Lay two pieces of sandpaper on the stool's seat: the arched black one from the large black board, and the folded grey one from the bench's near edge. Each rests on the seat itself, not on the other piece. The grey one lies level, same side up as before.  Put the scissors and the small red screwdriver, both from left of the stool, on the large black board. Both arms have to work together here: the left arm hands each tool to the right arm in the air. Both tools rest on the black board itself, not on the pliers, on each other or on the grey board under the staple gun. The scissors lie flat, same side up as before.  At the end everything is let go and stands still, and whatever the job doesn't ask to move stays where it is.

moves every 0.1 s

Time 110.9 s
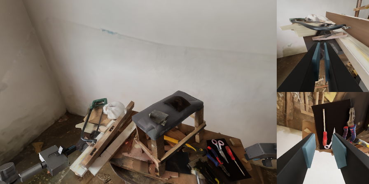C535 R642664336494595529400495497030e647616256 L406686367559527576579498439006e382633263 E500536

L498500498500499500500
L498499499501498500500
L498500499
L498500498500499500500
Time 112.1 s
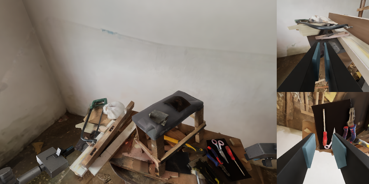C535 R642664336494595529400495497030e647616256 L403686366555525580582500443006e384635259 E500536

hold
B501505496
B502509492
B502514488
B503517486
B503518486
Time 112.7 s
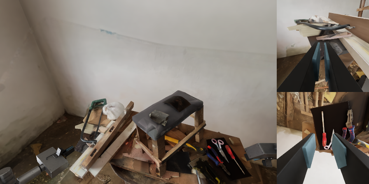C535 R640664336494595529400495497030e645617256 L401687365555525580583500444006e382635258 E500536

B503518485
B503518485
B503518485
B503518485
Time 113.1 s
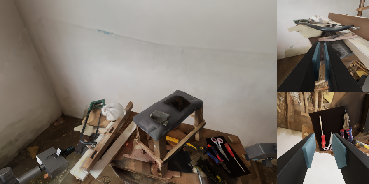C534 R644662342494595529400495496030e649615262 L404685369554525580583500444006e386633261 E500536

B503518486
B503518486
B503518486
B503518485
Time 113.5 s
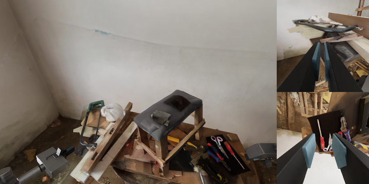C535 R643665345494595529400495496030e648618265 L403687371554525581583500445006e385636263 E500536

B503518485
B503518485
B503518485
B503518485
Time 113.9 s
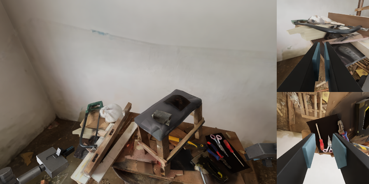C534 R643663340494595529400495497030e648616260 L404686368554525580583500444006e385635260 E500536

B504518486
B504518486
B504518486
B503513490
